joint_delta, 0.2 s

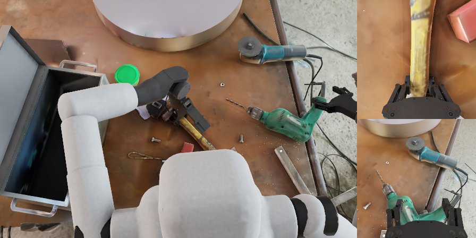R joints -22 43 56 -118 11 57 72, 359 -431 253, 74 31 -59, 40 -92 2, 72. L joints -93 9 124 -75 -22 6 -58, 412 13 16, -6 -6 -100, -62 79 -1, 32. Camera -38 47 1151, 37 -2 -93, -9 -100 -1

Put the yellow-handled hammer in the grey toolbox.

L497501497497498501499468
